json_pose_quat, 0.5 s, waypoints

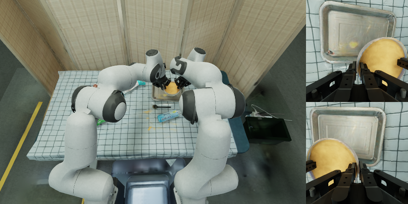R 628 -231 134, -1 20 -98, 1 -98 -20, 7. L 624 -118 133, 1 -25 -97, 2 -97 25, 7. Camera -110 -26 1099, 54 -1 -84, -1 -100 1
{"right": {"position": [0.628, -0.231, 0.134], "rotation": [0.100, -0.995, -0.006, 0.006], "gripper": 0.007}, "left": {"position": [0.624, -0.118, 0.133], "rotation": [0.128, 0.992, 0.013, 0.002], "gripper": 0.007}}

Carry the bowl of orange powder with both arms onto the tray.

{"right": {"position": [0.674, -0.272, 0.091], "rotation": [0.113, -0.993, -0.019, 0.004], "gripper": 0.000}, "left": {"position": [0.672, -0.157, 0.091], "rotation": [0.115, 0.993, 0.016, 0.003], "gripper": 0.000}}
